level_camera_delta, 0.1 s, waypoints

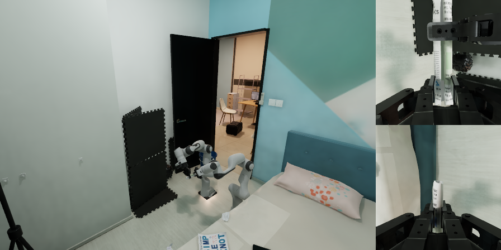R 16 1088 1630, 42 77 -49, -49 64 59, 7. L 78 1079 1665, -50 64 58, -41 -77 49, 20. Camera 1653, 0 30 95, 100 0 0

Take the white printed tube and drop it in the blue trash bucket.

R500500500500500500494 L500500500500500500529
